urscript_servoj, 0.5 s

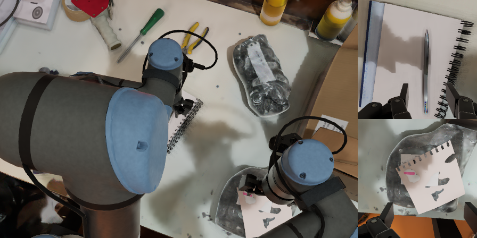R joints -42 -76 -141 -52 90 42, 305 -120 210, 0 0 -100, 9 -100 0, 88. L joints -82 -114 -126 -30 90 7, 476 196 84, -1 0 -100, 0 -100 0, 49. Camera 70 14 1135, 35 13 -93, 35 -94 0
servoj([-0.7402, -1.3278, -2.4664, -0.9130, 1.5727, 0.7279]) # right
rq_move(0) # right
servoj([-1.4280, -1.9829, -2.2073, -0.5262, 1.5744, 0.1273]) # left
rq_move(112) # left

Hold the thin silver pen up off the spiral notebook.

servoj([-1.4340, -2.0589, -2.2058, -0.4507, 1.5741, 0.1212]) # left
rq_move(192) # left
